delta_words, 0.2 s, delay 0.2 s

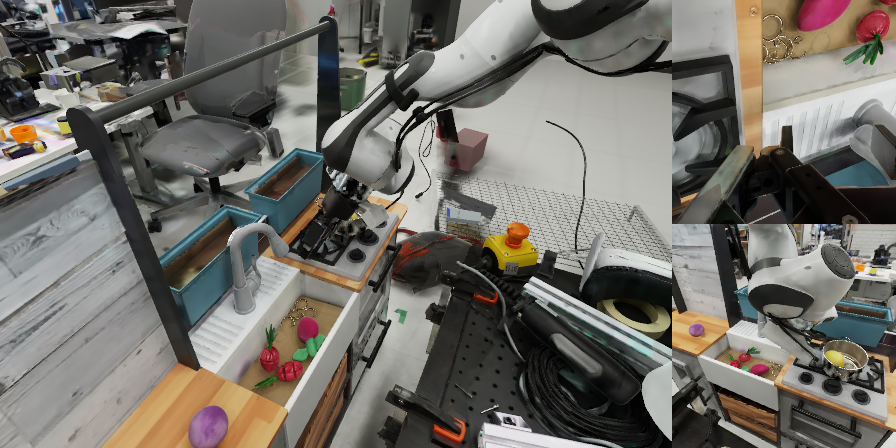R -62 609 696, -52 82 -24, -31 -45 -84, 61. Camera 695, 0 60 80, 100 0 0

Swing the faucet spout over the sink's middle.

R left 49 up 48 away 38 tipaway 19 ccw 17 tipleft 17 close 1
